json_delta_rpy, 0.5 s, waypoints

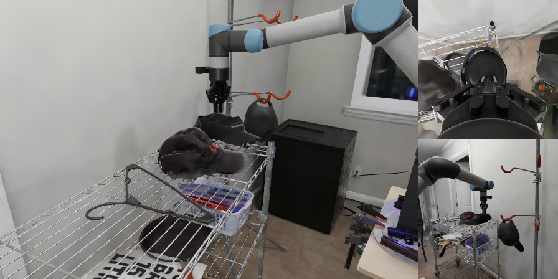R 708 348 145, -1 0 -100, 0 -100 0, 19. Camera 38 1210 406, 60 -72 -34, -77 -64 0

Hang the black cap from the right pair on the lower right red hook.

{"arm": {"position": {"x": -16.2, "y": -8.1, "z": 126.0}, "rotation": {"roll": 0.1, "pitch": -0.4, "yaw": 0.0}, "grip": 0.00}}
